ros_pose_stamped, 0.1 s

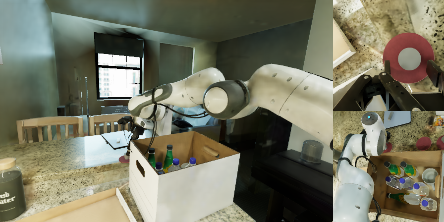R 794 248 156, 9 33 -94, 87 -48 -8, 56. Camera -7 479 549, 86 -48 -19, -48 -87 4
pose: {position: {x: 0.7944, y: 0.2479, z: 0.1564}, orientation: {x: -0.853, y: -0.493, z: -0.123, w: 0.121}}
gripper: {position: 0.0564}

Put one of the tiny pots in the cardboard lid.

pose: {position: {x: 0.8031, y: 0.2582, z: 0.1365}, orientation: {x: -0.853, y: -0.492, z: -0.129, w: 0.118}}
gripper: {position: 0.0559}
